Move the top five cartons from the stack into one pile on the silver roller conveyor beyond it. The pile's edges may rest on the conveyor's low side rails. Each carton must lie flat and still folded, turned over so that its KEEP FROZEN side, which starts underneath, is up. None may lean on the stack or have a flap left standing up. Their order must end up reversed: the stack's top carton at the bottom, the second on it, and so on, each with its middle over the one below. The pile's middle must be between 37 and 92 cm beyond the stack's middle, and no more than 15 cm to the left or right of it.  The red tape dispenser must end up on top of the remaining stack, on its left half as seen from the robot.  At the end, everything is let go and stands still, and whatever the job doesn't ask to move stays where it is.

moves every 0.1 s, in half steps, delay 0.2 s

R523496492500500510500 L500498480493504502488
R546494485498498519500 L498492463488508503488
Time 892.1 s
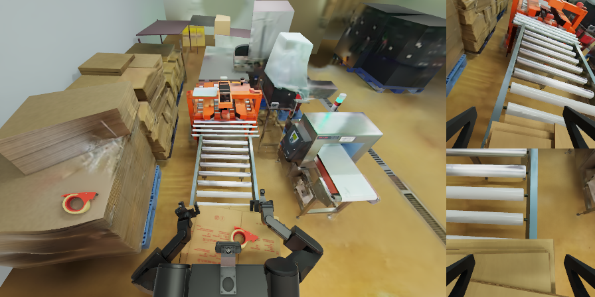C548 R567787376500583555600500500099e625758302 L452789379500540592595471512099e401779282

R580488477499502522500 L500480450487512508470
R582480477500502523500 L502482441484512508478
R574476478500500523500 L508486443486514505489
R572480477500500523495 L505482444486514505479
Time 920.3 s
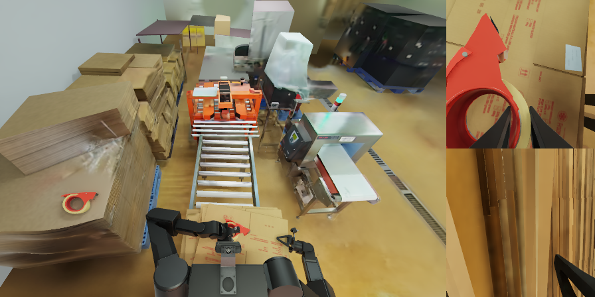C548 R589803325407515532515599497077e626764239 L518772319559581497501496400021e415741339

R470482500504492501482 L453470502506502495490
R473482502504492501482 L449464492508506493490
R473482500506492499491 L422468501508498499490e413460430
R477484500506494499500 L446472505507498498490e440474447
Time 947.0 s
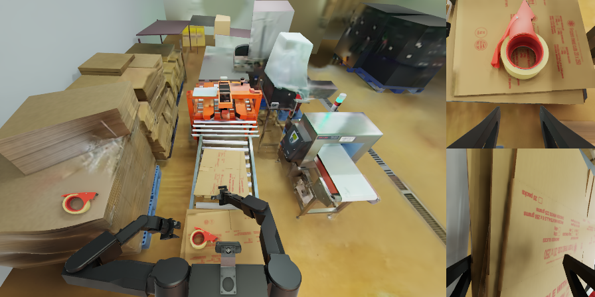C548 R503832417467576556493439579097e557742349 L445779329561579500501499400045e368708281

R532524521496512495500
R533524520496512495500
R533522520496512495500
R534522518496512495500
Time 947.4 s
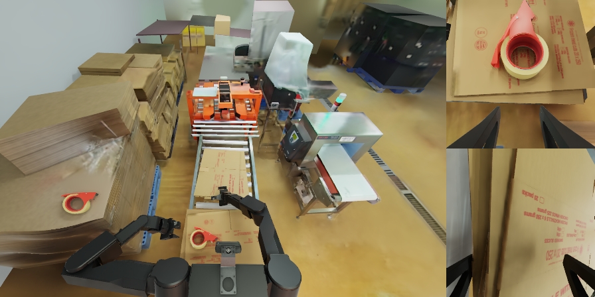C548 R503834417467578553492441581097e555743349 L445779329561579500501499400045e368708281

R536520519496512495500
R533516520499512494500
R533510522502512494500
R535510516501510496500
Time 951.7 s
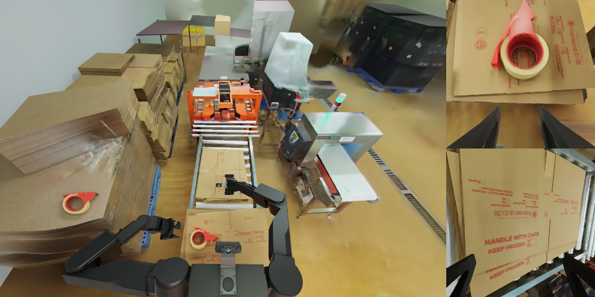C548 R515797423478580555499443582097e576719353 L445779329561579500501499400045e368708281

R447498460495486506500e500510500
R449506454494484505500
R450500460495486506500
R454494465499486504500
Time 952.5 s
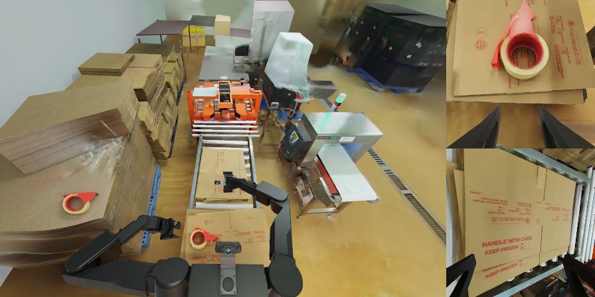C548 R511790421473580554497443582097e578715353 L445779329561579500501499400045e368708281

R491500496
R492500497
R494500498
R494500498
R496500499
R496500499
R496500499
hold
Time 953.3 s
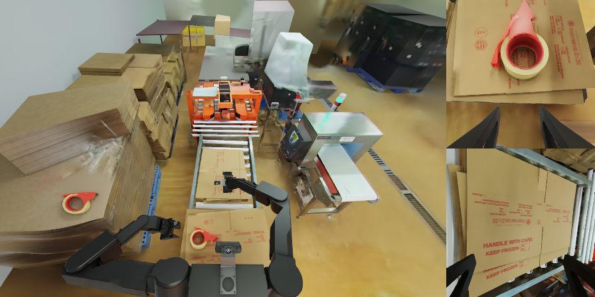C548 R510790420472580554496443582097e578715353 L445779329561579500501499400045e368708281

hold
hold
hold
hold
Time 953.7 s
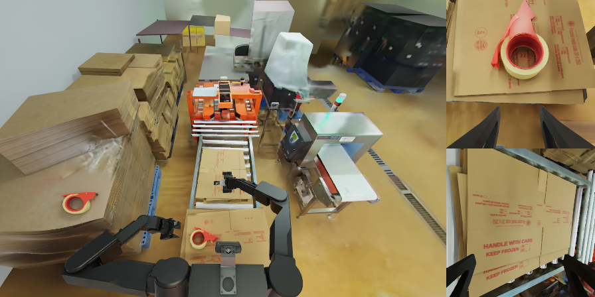C548 R510789420472580554496443582097e578715353 L445779329561579500501499400045e368708281

hold
hold
hold
hold
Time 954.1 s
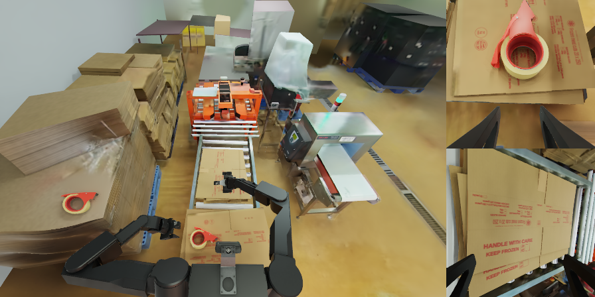C548 R510789420472580554496443582097e578715353 L445779329561579500501499400045e368708281

hold
hold
hold
hold
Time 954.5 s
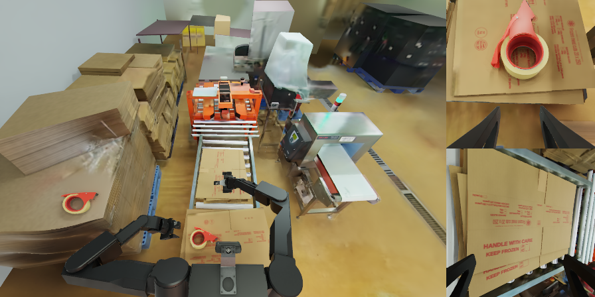C548 R510789420472580554496443582097e578715353 L445779329561579500501499400045e368708281

hold
hold
hold
hold
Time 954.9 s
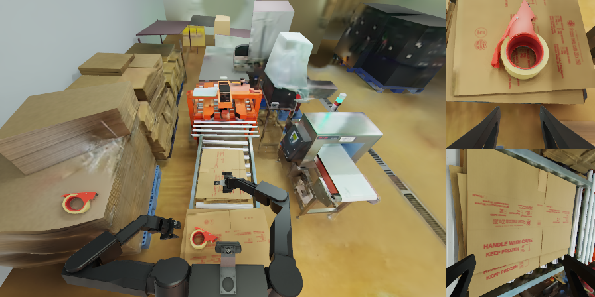C548 R510789420472580554496443582097e578715353 L445779329561579500501499400045e368708281

done
